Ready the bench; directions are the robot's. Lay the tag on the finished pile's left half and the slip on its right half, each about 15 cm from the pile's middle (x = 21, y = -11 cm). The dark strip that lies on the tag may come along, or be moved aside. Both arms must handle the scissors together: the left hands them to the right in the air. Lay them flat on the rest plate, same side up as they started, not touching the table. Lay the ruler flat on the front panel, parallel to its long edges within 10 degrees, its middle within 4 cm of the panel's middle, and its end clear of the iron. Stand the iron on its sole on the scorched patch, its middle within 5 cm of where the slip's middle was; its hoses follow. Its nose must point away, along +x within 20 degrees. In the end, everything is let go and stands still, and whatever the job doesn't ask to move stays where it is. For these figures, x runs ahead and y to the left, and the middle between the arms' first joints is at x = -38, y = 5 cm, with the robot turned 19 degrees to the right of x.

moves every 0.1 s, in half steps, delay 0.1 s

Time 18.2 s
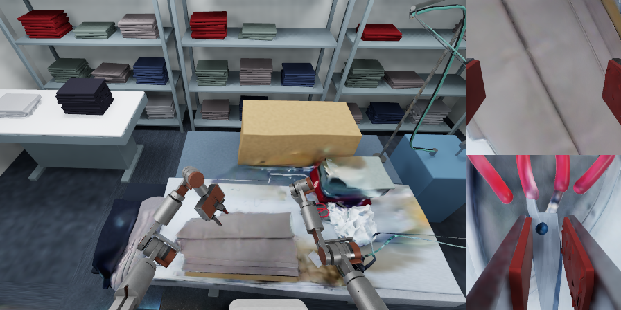C547 R607816431549587510522499402015e591750344 L485772397545586478456500410062e411741353

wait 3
R500508500
R502516499
R502518499499502498490
R500516500
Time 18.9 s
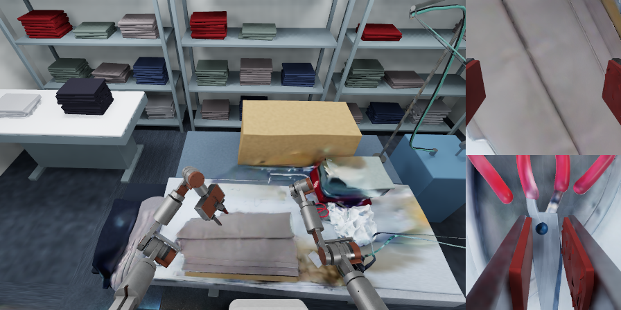C547 R607819431549587510521499402015e591750344 L485772397545586478456500410062e411741353

R501512502
R501508502
R500504500500500500514
R500500500500500500512
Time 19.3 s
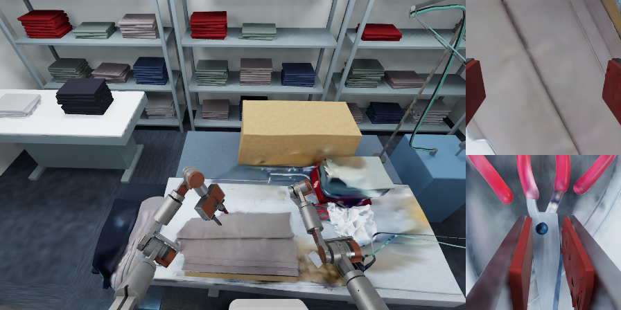C547 R607820431549587510521499402022e591749345 L485772397545586478456500410062e411741353

hold
hold
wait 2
R488470493
R477440484
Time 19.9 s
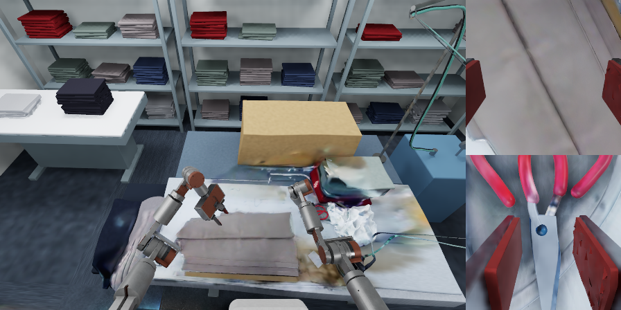C547 R606818431549587510521499402027e591750344 L485772397545586478456500410062e411741353

R481422469500500500540
R488410457500500500540
R492420460500500500527
R493434466500500500507
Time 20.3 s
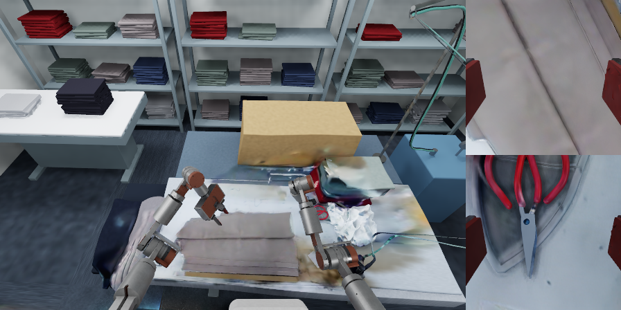C547 R603798424549586511521500402071e589754341 L485772397545586478456500410062e411741353

R496464482
R498494496
hold
hold
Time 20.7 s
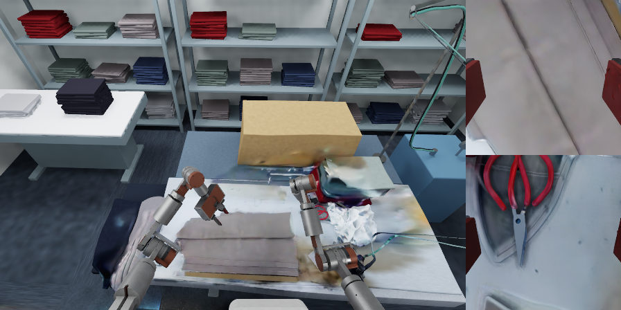C547 R603794422549586511521500402073e588757339 L485772397545586478456500410062e411741353

R497506495502502504500e500508496
R490520478505512511500e499522485
R480536459508526521500e497538470
R475550439511538528500e493552457
R478558422512550534500e493564444
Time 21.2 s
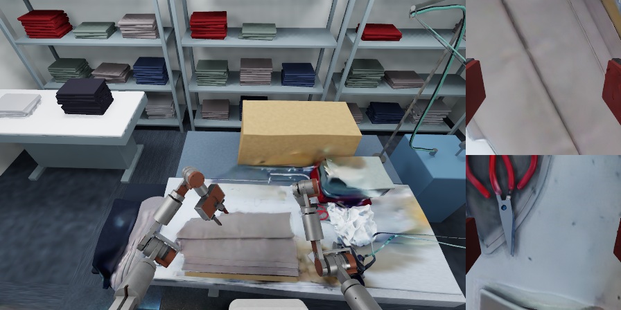C547 R599801414539592509502509400073e588764334 L485772397545586478456500410062e411741353

R486562407511558537500e494568432
R496560398508564536500e493568426
R505556391505568533500e493562421
R514548391503568530500e493556421
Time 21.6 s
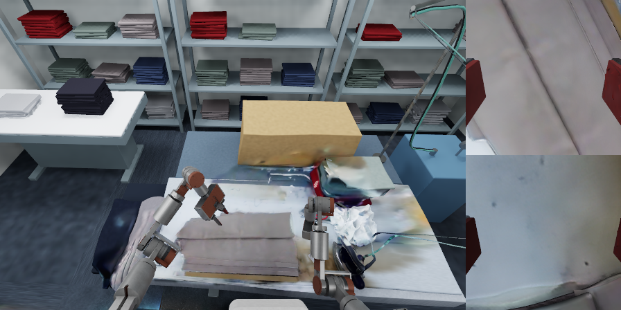C547 R598813392515599503451510413073e586777319 L485772397545586478456500410062e411741353

R520540397500564524500e495548425
R521532410500554518500e497538437
R517522430499540512500e498528450
R511512457498524505500e498514472
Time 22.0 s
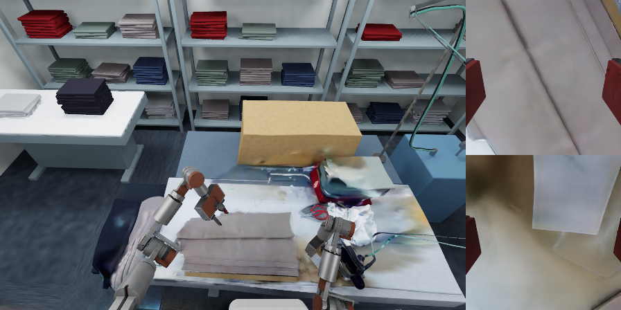C547 R602819373501600501419502441073e586785306 L485772397545586478456500410062e411741353

R504504485499508503500e499504489
hold
hold
hold
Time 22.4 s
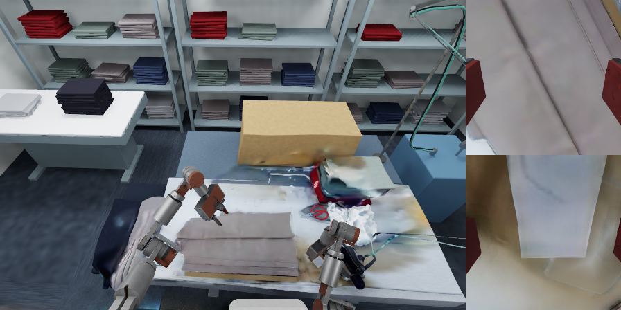C547 R602820371500600501417500444073e585787304 L485772397545586478456500410062e411741353

hold
R499502498500500500490
R498504496500500500490
R496504497
R497504499e525510497
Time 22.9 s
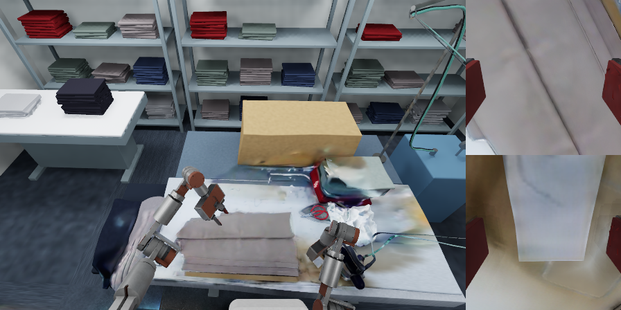C547 R602821370500600500417500444064e586787303 L485772397545586478456500410062e411741353

R497504499e532512498
R501504497
R498504496
R498502496
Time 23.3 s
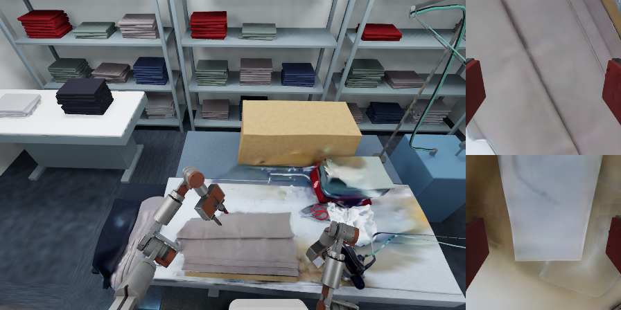C547 R602821370500600501417500444064e590789303 L485772397545586478456500410062e411741353

R499502498e520506499
R498504501e524508500
R503506501
R500506500
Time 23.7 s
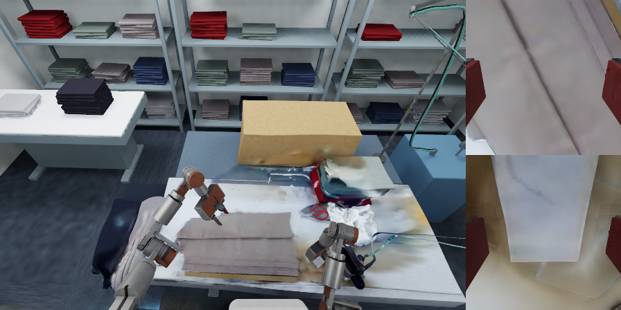C547 R601822370499600501417500444064e592790302 L485772397545586478456500410062e411741353

R500506500
R500506500
R499504498e517506499
R500504500e521506499
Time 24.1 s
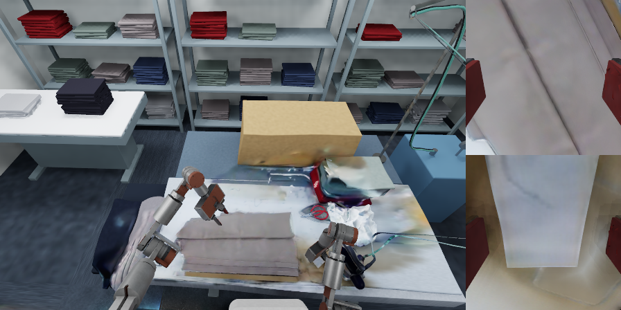C547 R601823370499600501417500444064e592790302 L485772397545586478456500410062e411741353

R503506501
R500506500
R500504500
R500504500
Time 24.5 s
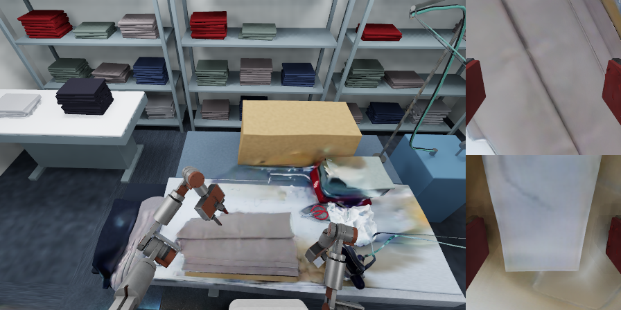C547 R601824370499600500417500444064e595791301 L485772397545586478456500410062e411741353

R500506500
R500506500e514504498
R499504498e515504499
R502504499
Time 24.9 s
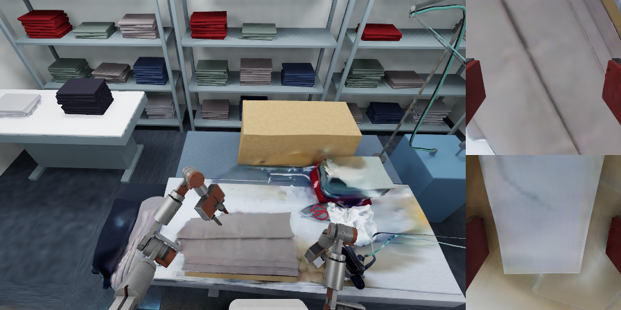C547 R601825370499600501417500444064e596791301 L485772397545586478456500410062e411741353

R500506500
R500506500
R500500500
R500500500
R500500500
R500498500
R500496500
R502498499
hold
R500502500
R499502498500500500476
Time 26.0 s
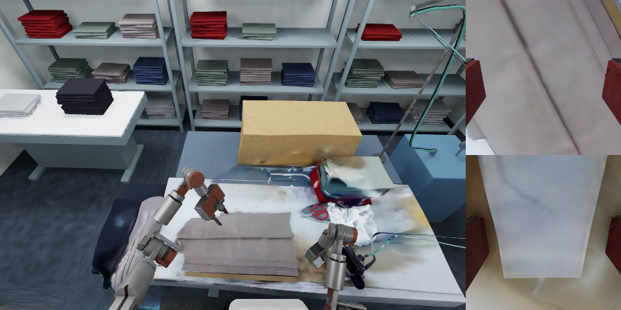C547 R601825370499600501417500444064e596791301 L485772397545586478456500410062e411741353

R499500498500500500476
R500500500500500500491
R500500500500500500491
R500500500500500500491
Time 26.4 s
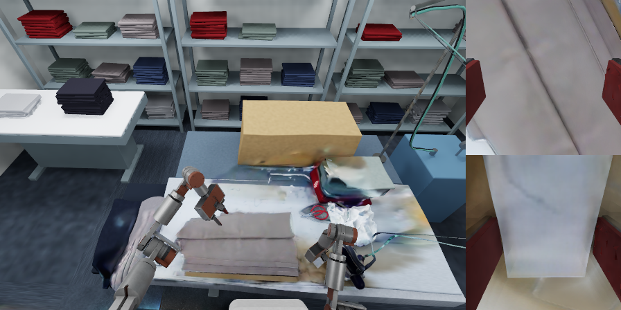C547 R601825370499600501417500444049e596791301 L485772397545586478456500410062e411741353

R500486500
R500472500
R490460503
R481448507
R471444509
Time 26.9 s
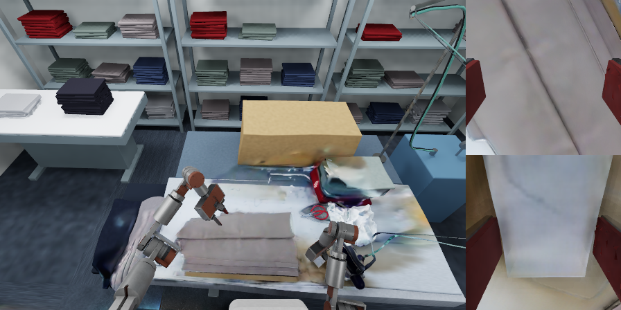C547 R600818370500600500417499444049e596789305 L485772397545586478456500410062e411741353

R463444511
R479468508
R495492503
hold
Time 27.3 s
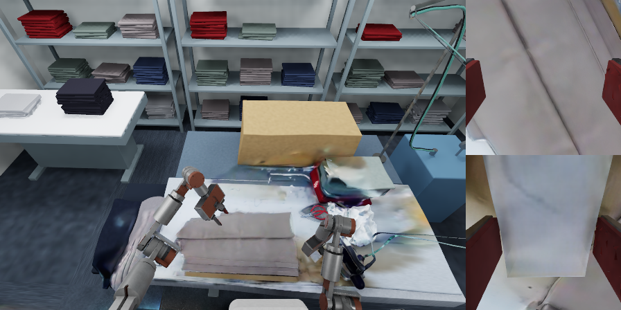C547 R594810372499600501417500444049e593786310 L485772397545586478456500410062e411741353

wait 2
R498500505500498500490e500498504
R490502520500490500490e496492511
R478504537500480500490e491484522
R466506554501470502490e486476531
